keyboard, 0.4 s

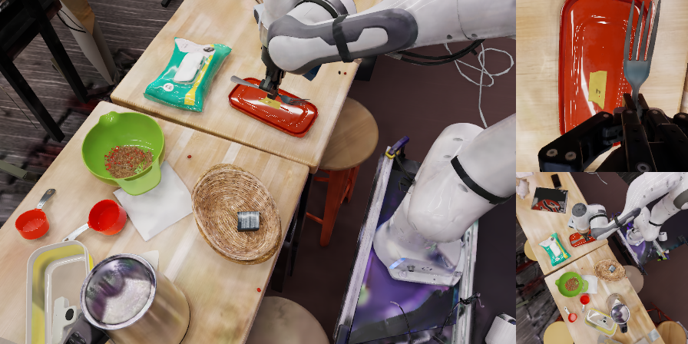R 32 751 677, -6 100 2, -43 -1 -90, 7. Camera 848, 0 86 52, 100 1 0

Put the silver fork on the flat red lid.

> d16 f25 w33 e4 l2 x7
